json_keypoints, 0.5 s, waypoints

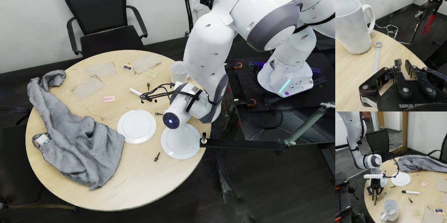R 309 -69 38, -48 -63 -61, -80 60 1, 24. Camera 546 524 925, -9 -53 -85, -99 16 0
{"arm": {"points": [366.7, 7.3, 110.8, 327.0, -81.7, 37.4, 291.9, -55.5, 37.7]}}

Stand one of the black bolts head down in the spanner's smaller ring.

{"arm": {"points": [368.0, 6.8, 91.4, 329.1, -82.1, 17.6, 293.8, -55.7, 17.5]}}
